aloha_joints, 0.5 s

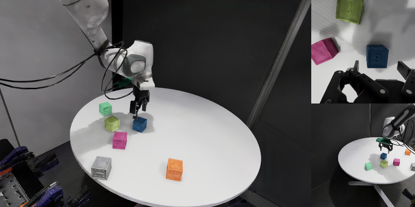R joints -5 35 1 -107 -1 142 75, 644 -47 86, 1 0 -100, 98 22 1, 88. Camera 105 -494 517, 74 50 -45, 60 -79 11
[-0.089, 0.603, 0.018, -1.865, -0.025, 2.483, 1.305, 1.00]

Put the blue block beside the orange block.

[-0.096, 0.640, 0.019, -1.817, -0.025, 2.457, 1.267, 1.00]
